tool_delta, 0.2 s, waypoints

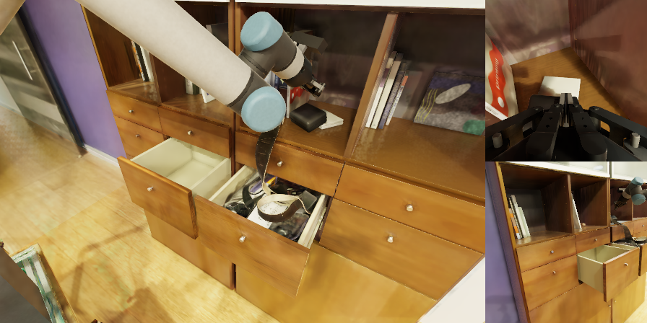R 214 223 678, 64 58 51, 58 8 -81, 1. Camera 708, 1 57 82, 100 -1 0

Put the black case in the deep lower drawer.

R494501503503496487499
